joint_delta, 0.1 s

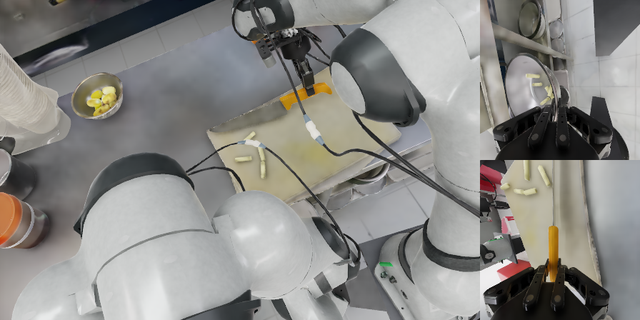R joints 26 29 -17 -103 3 101 -82, 498 -225 109, -47 -14 -87, 88 -6 -47, 21. L joints -66 26 -17 -150 88 146 -78, 79 -32 -69, 44 0 -90, -90 0 -44, 10. Camera 1 2 886, 42 2 -91, -27 -95 -14

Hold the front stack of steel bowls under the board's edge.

R500501500500500500500479 L500497500498501501500490
